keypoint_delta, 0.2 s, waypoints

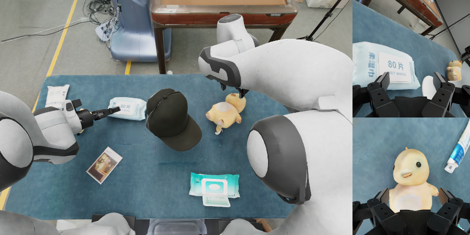R 240 723 434, 24 94 -24, 67 -34 -66, 85. L -284 748 363, 69 48 54, 66 -71 -22, 73. Camera 862, -1 92 40, 100 1 0

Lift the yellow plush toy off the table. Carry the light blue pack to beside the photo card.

R499501500504498496497500502 L508499491487498527489506501
